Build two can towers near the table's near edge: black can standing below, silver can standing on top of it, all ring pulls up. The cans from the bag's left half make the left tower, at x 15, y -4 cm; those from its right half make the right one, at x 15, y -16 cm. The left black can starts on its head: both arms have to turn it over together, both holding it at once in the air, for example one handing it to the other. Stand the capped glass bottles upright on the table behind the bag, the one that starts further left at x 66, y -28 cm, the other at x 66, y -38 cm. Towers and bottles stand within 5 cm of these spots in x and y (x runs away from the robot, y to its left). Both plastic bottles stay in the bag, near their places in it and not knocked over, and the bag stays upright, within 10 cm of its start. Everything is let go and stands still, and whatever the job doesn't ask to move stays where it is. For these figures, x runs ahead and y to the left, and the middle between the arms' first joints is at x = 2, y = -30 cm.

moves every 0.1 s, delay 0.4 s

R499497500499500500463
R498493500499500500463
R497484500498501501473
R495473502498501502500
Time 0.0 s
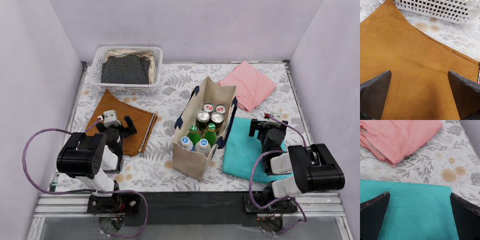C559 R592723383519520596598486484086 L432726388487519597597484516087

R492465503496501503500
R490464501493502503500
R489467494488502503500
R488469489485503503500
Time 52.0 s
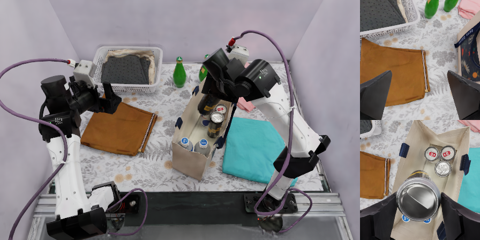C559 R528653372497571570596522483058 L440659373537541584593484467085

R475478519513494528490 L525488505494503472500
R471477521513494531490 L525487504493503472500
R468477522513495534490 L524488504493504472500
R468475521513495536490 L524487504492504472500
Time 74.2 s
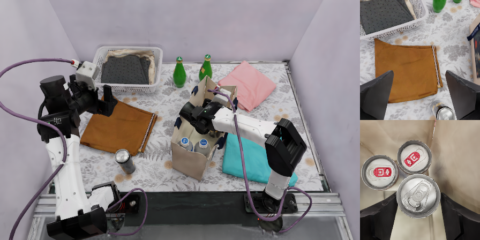C559 R537707380545556570586496448057 L437659372533544584593499464080

R488430490500488497490
R485428489501483496490
R484426487502478495490
R483426485504475495490
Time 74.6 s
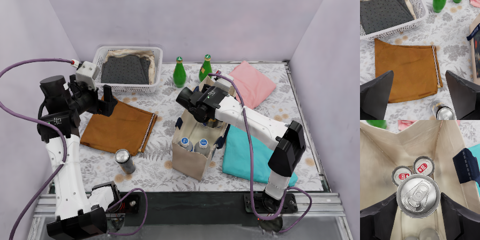C559 R533685380541556572586502449057 L437659372533544584593499464080

R482429481505473494490
R480431478507472494490
R477437473509474496490
R474443470511475498490
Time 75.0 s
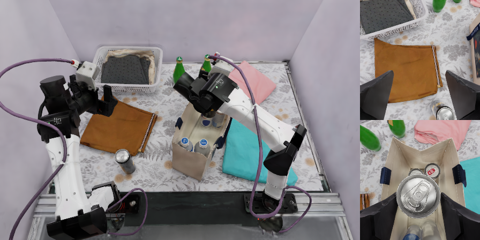C559 R529667379532554578591504459057 L437659372533544584593499464080

R470455470512479501490
R467461472512483505490
R472461478513488510490
R471461480513492515490
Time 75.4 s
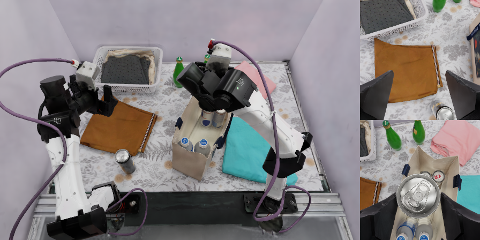C559 R522645372511546588599503486057 L437659372533544584593499464080

R470460481514495518490
R466461479513496520490
R474465485511498518490
R471471486509499519490
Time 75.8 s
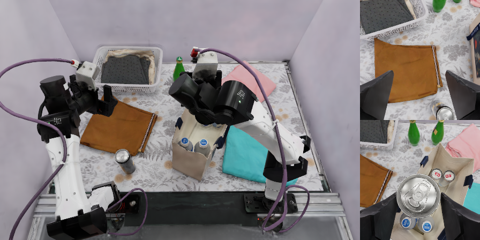C559 R511641363494543590600500506057 L437659372533544584593499464080

R467477487508500520490
R462479483507499520490
R457487479505498520490
R457496480503499518490
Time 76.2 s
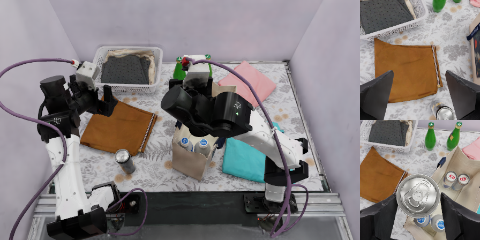C559 R503637357485537592599505514057 L437659372533544584593499464080

R465496484503501517490
R471502486501502514490
R474508486500502511490
R474514485499502509490
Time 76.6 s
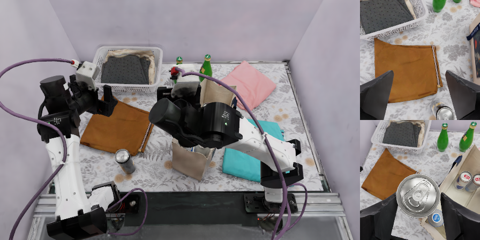C559 R492638351479533592598512518057 L437659372533544584593499464080

R476521484498502506490
R479526483498502503490
R483528484497503502490
R489517489498503503490
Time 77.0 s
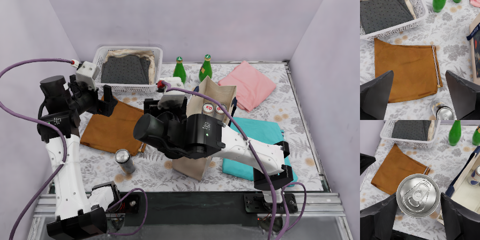C559 R483644346476534591597516519057 L437659372533544584593499464080

R491518489498502502490
R491518488497502502490
R490523485496501502490
R490518486497501502490
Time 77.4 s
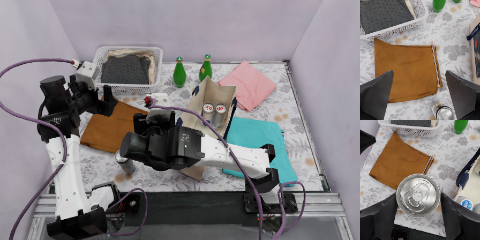C559 R476656341478539589597513518057 L437659372533544584593499464080

R489524485496501500490
R489527484495501500490
R489531483494501499490
R491520485495500501490
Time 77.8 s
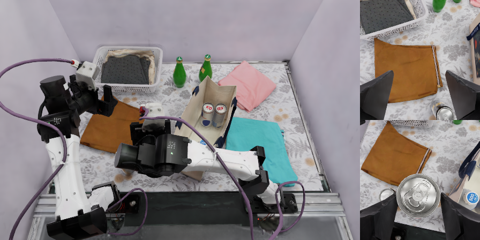C559 R474665339482542589598509516057 L437659372533544584593499464080

R493521485495501501490
R495523486496501501490
R495529486496502500490
R496538485496502499490
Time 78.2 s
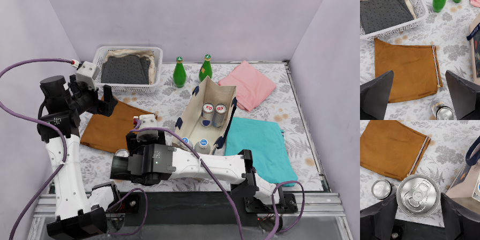C559 R471677336486547587599503514057 L437659372533544584593499464080

R494541485496502500490
R495531487497501501490
R493526489498501503490
R492522491499501505490
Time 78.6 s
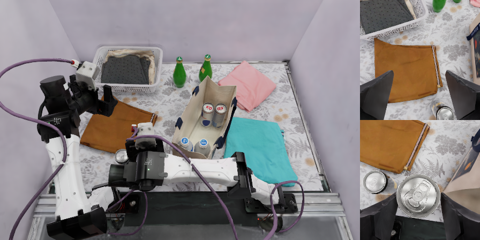C559 R471687333490551585599500512057 L437659372533544584593499464080

R493515493499501505490
R494516494500500505490
R493512494500499506490
R494510495500499505490
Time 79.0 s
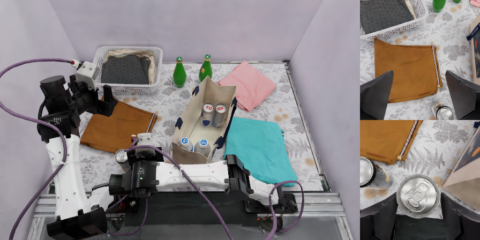C559 R471699331494554584599496510057 L437659372533544584593499464080

R494502495500499506490
R492495495500499508490
R494496495501499507490
R495496495500499506490
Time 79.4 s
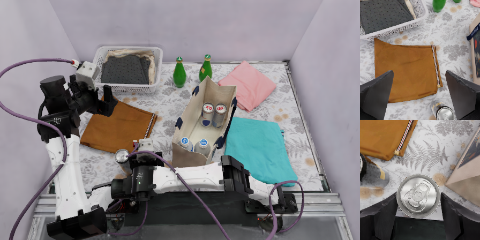C559 R471708331496554584599494508057 L437659372533544584593499464080

R495499495500499505490
R495502495499499505490
R495504495499499505490
R495505495498499504490
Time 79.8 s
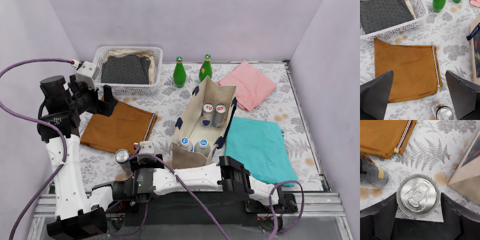C559 R471711330495554584600496509057 L437659372533544584593499464080

R495505494497499504490
R494505494497499504490
R495505493496499503490
R495505493496499503490
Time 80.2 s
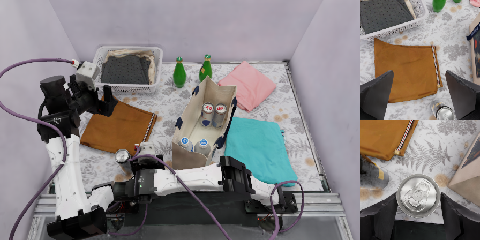C559 R471711331494552585600497509057 L437659372533544584593499464080

R495505493496499503490
R495505493496499503490
R495504493496499503490
R495504493496499502490
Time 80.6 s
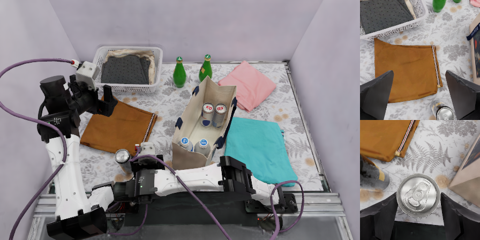C559 R471711331494551586600497509057 L437659372533544584593499464080

R496504493496499502490
R496504493496499502490
R496504493496499502523 L500500500500500500482
R496504494496499502523 L500500500500500500482
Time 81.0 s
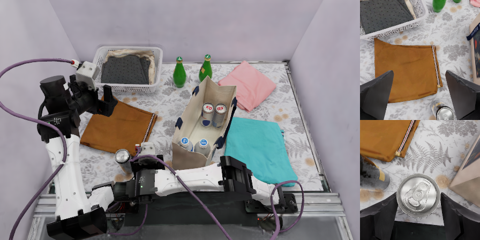C559 R471711331494551586600498509057 L437659372533544584593499464080

R497504494496499501522 L500500500500500500487
R501499497
R504496501
R505495503503501498500
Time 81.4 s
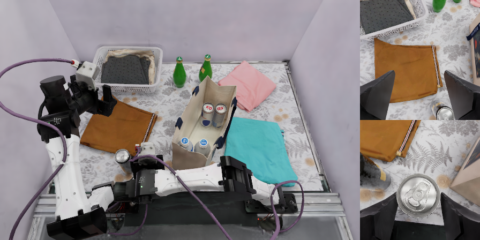C559 R470712330492552585600500509067 L437659372533544584593499464069

R505495504503501498500
R504482501503501498500
R503469498503501499500
R501456496503499500500
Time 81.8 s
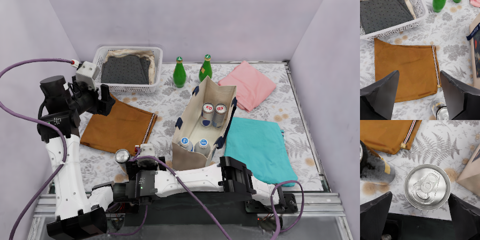C559 R468713328490556583599502510079 L437659372533544584593499464063

R502453495503497499500
R505456496503496496500
R506467499503497495500
R506465500504495495500
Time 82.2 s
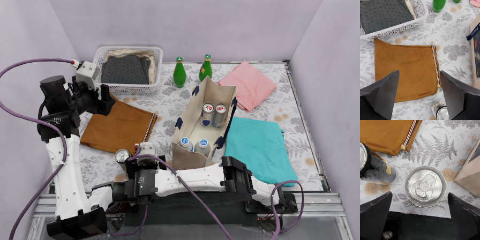C559 R468708328490556583599503510079 L437659372533544584593499464063

R508467501504492492500
R507462501505490492500
R504465501504491495500
R509461503504491496500
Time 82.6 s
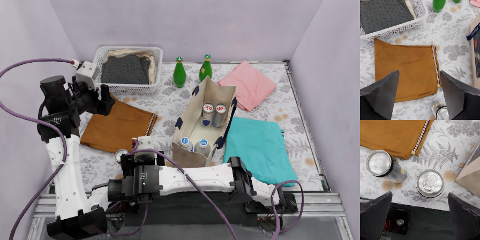C559 R467694325486555582599508512079 L437659372533544584593499464063

R514457505505491496500
R517449506505491498500
R525443509504493500500
R531443513504495501500
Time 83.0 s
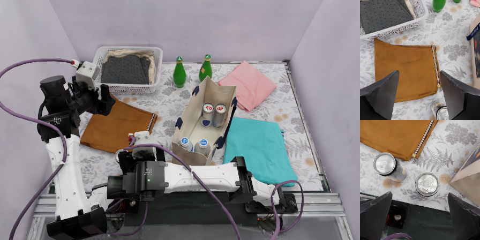C559 R468686325482554582598503519079 L437659372533544584593499464063

R530454514503496501500
R535467518503499500500 L507499501
R540479522503501498500 L515500502
R541485526503503499500 L520499503499499501500
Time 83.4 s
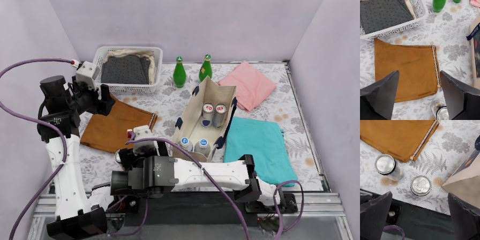C559 R472676325478553582596499527079 L437659372533544584593499464063

R542486527503504502500 L527499505499497501500
R541487526504504504500 L529497507499495502500
R541488525504505504500 L532495510500494502500
R528489521504504505500 L520494511501492501500
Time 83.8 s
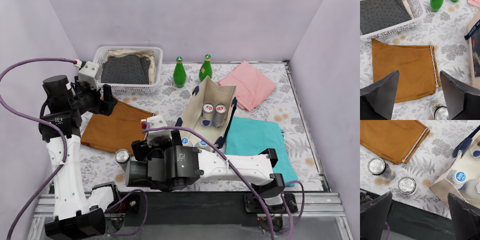C559 R483667328477552582596497529079 L440660372535545582592498462063

R527491521504504504500 L518491514502490501500
R530495523504504503500 L521487515503490501500
R538497525504505502500 L531484514504491501500
R530493522504504503500 L525483513505493500500
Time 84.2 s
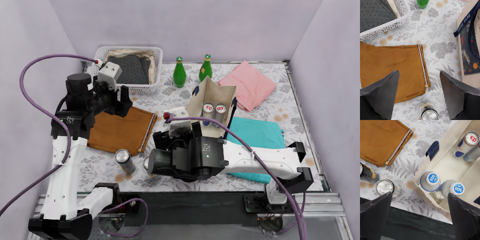C559 R496666333480552583596495526079 L451661371538549578590498457063

R530491521504503504500 L522483514505491499500
R530493522504503503500 L523482515505490499500
R536499525504503501500 L532481516505491499500
R528496521503503501500 L528482514505493498500
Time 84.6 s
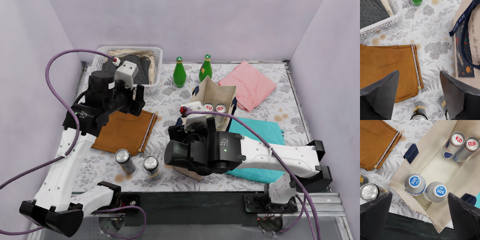C559 R506666338483551584597495523079 L462664373536553576591499458063

R527495519502501502500 L525484514504492498500
R526496519502500502500 L526483514504492498500
R533501522501501501500 L535482514504493498500
R525499518 L529486510504494499500
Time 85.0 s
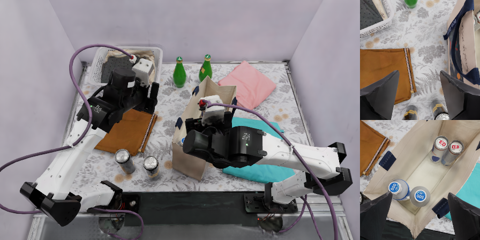C559 R518665343485549586598496519079 L472664374534555576591500459063

R523496518 L526489510503493499500
R523498519501498501500 L526489510503493499500
R530501523 L534486511503493499500
R522498519502498500500 L527489509502494499500
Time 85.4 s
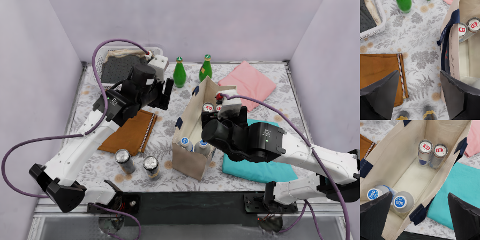C559 R530665349488547588599496515079 L483663377533556576592500461063

R520495518502497501500 L526493509501494500500
R519494519502496501500 L526494508501493500500
R526497524502497501500 L533492509501494500500
R521496520502497501500 L527494507501495500500
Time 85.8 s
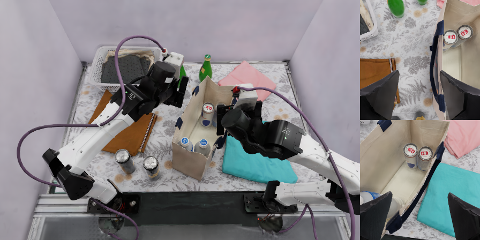C559 R541665354491547588599497512079 L494662379532556577592500462063

R518493519503494502500 L526499507500494501500
R517490521503493502500 L526500507500494501500
R524491526503494502500 L534497508501494500500
R516491522503494502500 L526498506501495501500
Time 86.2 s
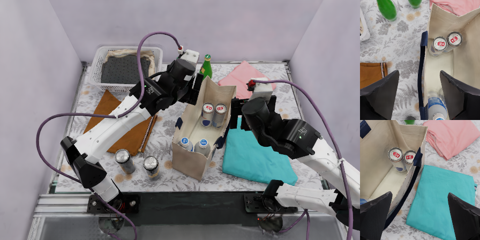C559 R554664359495547588600497507079 L507663381531557576593500463063

R513490521504492502500 L521504506500495502500
R513489523504491501500 L517506506500495502500
R524486527505493502500 L522506507501495501500
R529483530505494502500 L521515507501495501500
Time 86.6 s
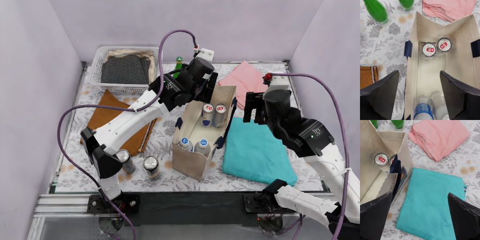C559 R564663363497547588600497505079 L516664383529559575593500464063

R526480531506492502500 L517522507501496501500
R513478526507490501500 L508516506502496501500
R501477520509489501500 L501520508503496499500
R491478513510489500500 L498526509504496498500
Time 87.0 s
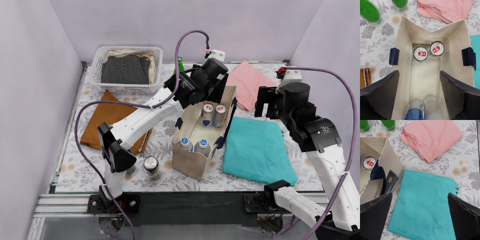C559 R574663368498549587600498503079 L525668385528561574594500465063

R491478512510491500500 L497522508504496498500
R494478512510494500500 L495513509506496495500
R496478511510496500500 L498499511509497492500
R497480511509497500500 L495501511509497492500
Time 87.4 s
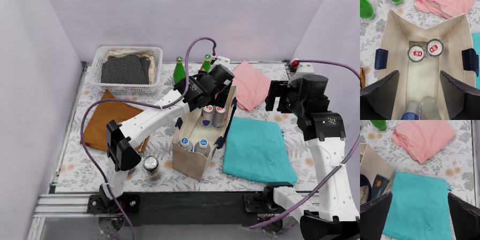C559 R583664373497551586600500503079 L529679385525565572594503465063

R499485508507498500500 L495501512508497493500
R500492506504499500500 L497493512508497493500
R501497503 L498490511508498493500
L498488509508498494500
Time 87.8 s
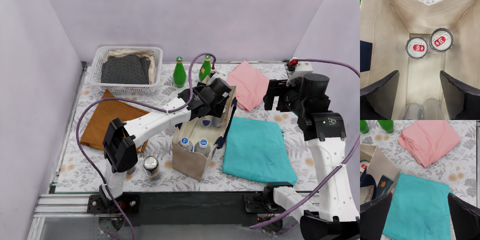C559 R581662373492549587600500508079 L528692384523567570594505465063

R501502500 L497488508507498494500
R501503500 L497488508506498495500
R501502499 L497488508506498496500
R501502499 L496488508506498496500
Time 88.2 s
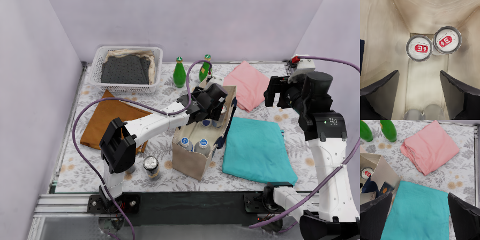C559 R580657376490543590599500511079 L526699385523566572594504466063

R501502499 L496489507506499496500
R501502499 L495490507505499497500
R500502499 L496486507505499497500
R500502499 L497482507506499496500
